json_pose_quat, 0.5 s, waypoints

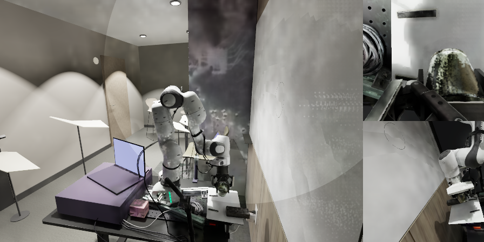R 328 21 129, 4 -27 -96, 98 20 -1, 69. Camera 298 -993 798, -22 95 -22, 98 22 0
{"arm": {"position": [0.328, 0.021, 0.129], "rotation": [0.105, 0.627, 0.766, -0.093], "gripper": 0.069}}

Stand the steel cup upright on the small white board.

{"arm": {"position": [0.337, 0.010, 0.109], "rotation": [0.221, 0.606, 0.735, -0.208], "gripper": 0.029}}
